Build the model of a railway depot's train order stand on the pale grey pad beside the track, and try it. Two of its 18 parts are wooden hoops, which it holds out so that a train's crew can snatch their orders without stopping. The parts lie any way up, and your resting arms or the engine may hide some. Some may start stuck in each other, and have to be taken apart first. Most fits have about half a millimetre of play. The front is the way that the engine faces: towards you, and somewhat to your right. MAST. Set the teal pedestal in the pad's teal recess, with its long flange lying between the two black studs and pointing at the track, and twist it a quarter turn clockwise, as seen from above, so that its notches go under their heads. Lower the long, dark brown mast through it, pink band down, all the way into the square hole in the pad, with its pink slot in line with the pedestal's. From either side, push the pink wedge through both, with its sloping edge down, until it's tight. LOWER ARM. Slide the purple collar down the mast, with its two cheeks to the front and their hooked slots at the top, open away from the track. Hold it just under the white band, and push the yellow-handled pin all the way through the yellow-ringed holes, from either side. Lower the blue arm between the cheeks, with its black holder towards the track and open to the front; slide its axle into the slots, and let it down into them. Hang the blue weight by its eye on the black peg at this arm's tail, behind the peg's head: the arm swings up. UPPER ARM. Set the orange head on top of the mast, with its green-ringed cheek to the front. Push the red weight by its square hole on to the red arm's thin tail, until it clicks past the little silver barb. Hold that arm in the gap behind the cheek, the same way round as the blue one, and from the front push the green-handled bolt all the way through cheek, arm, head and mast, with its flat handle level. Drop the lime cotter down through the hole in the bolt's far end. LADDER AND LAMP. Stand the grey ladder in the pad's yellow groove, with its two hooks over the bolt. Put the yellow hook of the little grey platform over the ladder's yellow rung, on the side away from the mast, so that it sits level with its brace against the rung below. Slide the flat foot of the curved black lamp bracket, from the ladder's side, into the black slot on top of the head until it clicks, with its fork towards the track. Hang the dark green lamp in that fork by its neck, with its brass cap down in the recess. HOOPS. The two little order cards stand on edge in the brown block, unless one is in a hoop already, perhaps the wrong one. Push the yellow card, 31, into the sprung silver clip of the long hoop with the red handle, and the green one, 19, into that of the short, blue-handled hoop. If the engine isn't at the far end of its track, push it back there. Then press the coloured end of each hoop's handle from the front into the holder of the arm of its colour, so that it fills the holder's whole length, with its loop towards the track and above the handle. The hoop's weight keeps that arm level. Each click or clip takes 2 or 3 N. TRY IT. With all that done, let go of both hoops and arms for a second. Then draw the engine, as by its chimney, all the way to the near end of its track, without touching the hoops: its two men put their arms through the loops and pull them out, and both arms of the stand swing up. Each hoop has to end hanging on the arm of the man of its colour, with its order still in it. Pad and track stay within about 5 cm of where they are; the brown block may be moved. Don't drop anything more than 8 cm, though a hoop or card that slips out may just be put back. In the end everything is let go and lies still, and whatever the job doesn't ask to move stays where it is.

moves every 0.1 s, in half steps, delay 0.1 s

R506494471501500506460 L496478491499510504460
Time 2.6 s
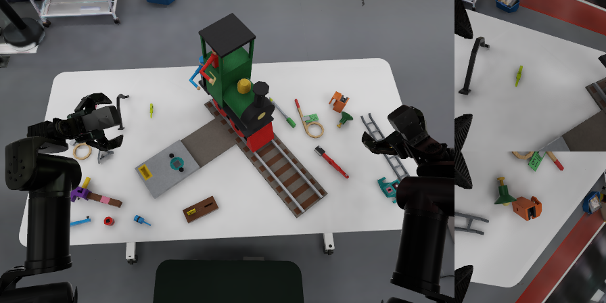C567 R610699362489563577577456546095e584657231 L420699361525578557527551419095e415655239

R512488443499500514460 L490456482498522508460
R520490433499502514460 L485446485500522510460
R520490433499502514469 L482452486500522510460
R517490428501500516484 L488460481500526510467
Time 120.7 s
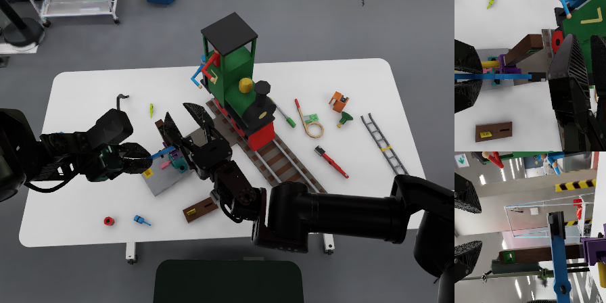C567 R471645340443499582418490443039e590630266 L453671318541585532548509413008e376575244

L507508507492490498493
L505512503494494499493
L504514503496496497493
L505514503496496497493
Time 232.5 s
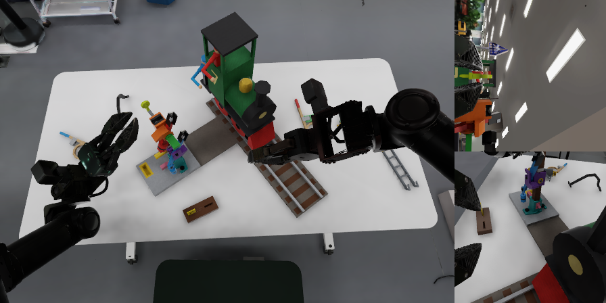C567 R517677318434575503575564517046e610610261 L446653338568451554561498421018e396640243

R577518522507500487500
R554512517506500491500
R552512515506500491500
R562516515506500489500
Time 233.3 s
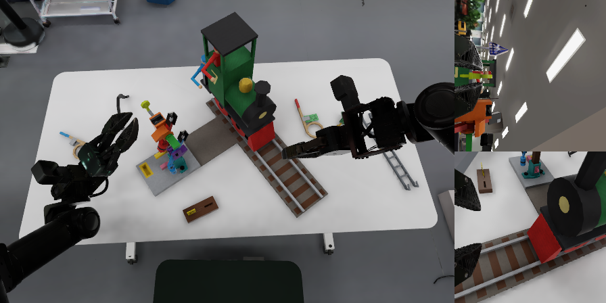C567 R540683324445583508582552523046e613607258 L446653338568451554561498421018e396641243

R576520518507500487500
R554512515506500491500
R552512513504500491500
R564516515506500489500
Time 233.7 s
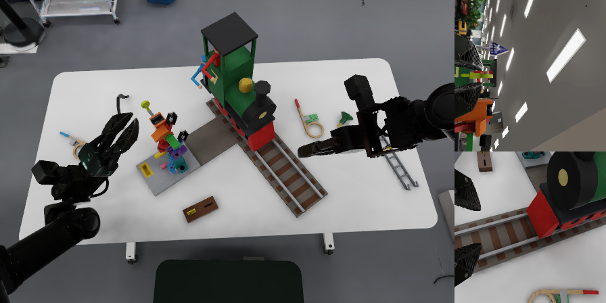C567 R552686327451586511585545526046e615605257 L446653338568451554561498421018e396641242

R578518520507500487500
R552514513504500493500
R551514512506500491500
R565518513506500489500
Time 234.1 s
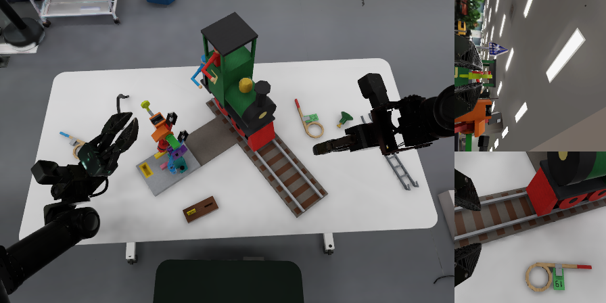C567 R563689331456589515588539529046e616604256 L446653338568451554561498421018e396641242

R576520516507500487500
R553514511504500491500
R553514511504500491500
R565518513506500489500
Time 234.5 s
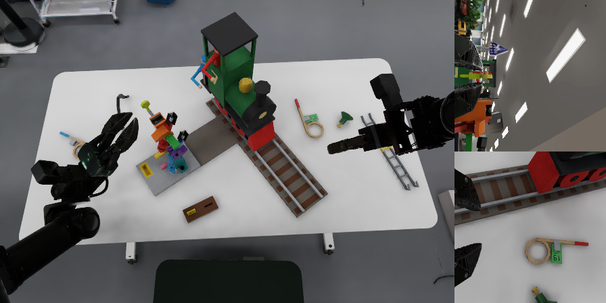C567 R574692334462591518590531531046e617603254 L446653338568451554561498421018e396641242

R578522516507500487500
R553516509504500491500
R553514511504500491500e504510493
R564516515506500489500e504510491
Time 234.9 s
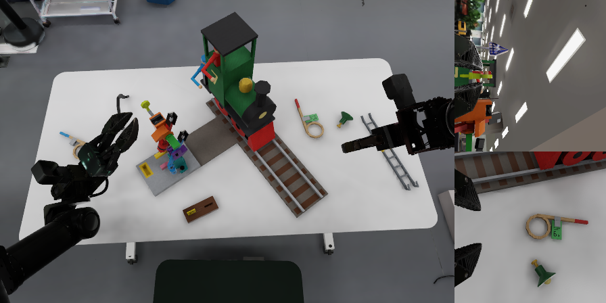C567 R586695337469592522592524533046e618603253 L446653338568451554561498421018e396641242

R574522515506500489500
R550518506504500493500
R556518505504500491500
R565518513506500489500
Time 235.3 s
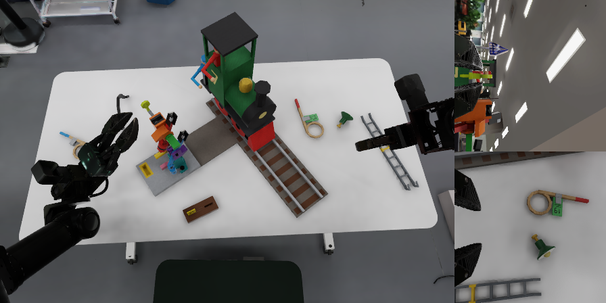C567 R597698340474593525593517534046e618604253 L446653338568451554561498421018e396641242

R579522512507500485500
R554516505504500491500
R552518505502500490500
R561520511504500489500
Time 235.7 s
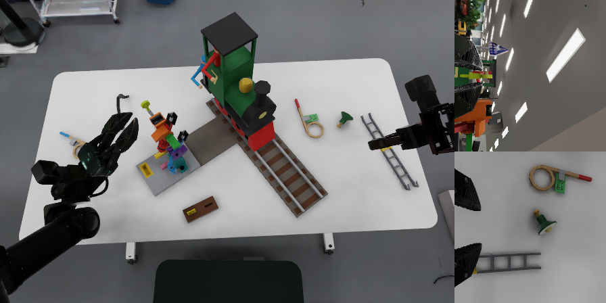C567 R609701343481594529593508535046e618605252 L446653338568451554561498421018e396641242

R559520510504500491500
R545518507504500493500
R530512504 Le502506492
R516518503 Le502506492
